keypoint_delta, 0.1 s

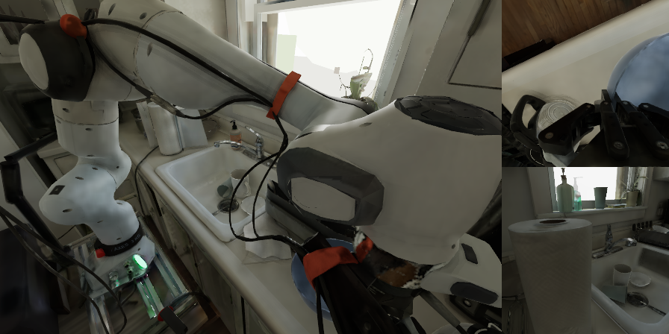R 188 387 148, 13 99 0, -32 4 95, 4. Camera 576, -1 54 84, 100 1 0

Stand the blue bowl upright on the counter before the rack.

R533570456464503534471496526
